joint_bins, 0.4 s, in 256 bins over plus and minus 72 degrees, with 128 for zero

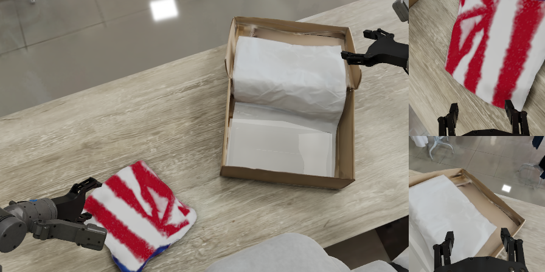R joints 3 45 33 -103 -1 59 72, 462 -429 219, 74 32 -59, 39 -92 -2, 72. L joints -43 85 52 -113 -3 -21 -61, 360 251 100, 16 -47 -87, -67 60 -45, 72. Camera 125 65 1032, 30 -11 -95, -35 -94 0

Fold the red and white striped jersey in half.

128 128 128 128 128 128 128 255 125 131 133 128 129 123 126 255
